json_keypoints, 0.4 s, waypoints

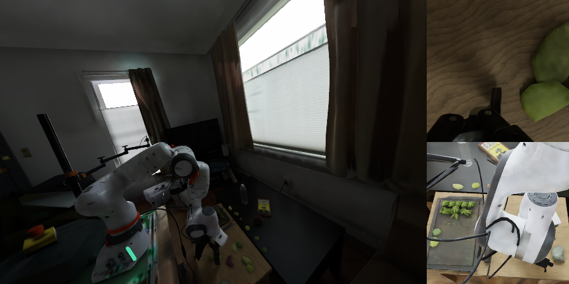R 372 -67 43, -2 1 -100, 38 93 0, 60. Camera 255 -620 885, 37 90 -22, 89 -41 -18
{"arm": {"points": [374.4, -67.9, 162.5, 356.9, -103.6, 42.4, 387.2, -29.7, 42.6]}}

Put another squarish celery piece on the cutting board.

{"arm": {"points": [377.5, -65.9, 153.5, 363.4, -100.7, 32.9, 391.8, -26.6, 34.3]}}
